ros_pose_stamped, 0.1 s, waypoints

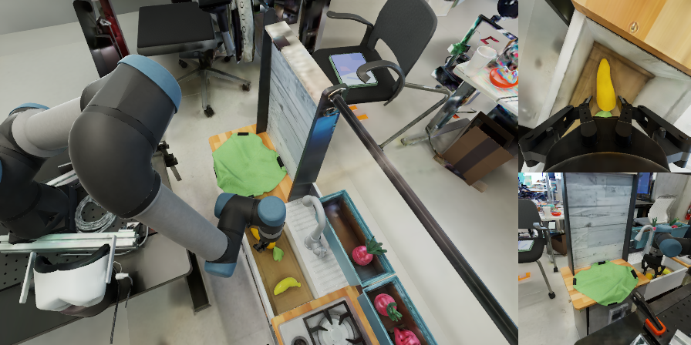R 600 -219 -52, 0 0 -100, 89 46 0, 50. Camera 473 -467 891, 17 48 -86, 94 -33 0
pose: {position: {x: 0.6000, y: -0.2187, z: -0.0521}, orientation: {x: -0.517, y: -0.856, z: 0.002, w: 0.001}}
gripper: {position: 0.0497}

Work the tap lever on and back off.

pose: {position: {x: 0.5995, y: -0.2181, z: -0.0483}, orientation: {x: -0.515, y: -0.857, z: 0.002, w: 0.003}}
gripper: {position: 0.0498}
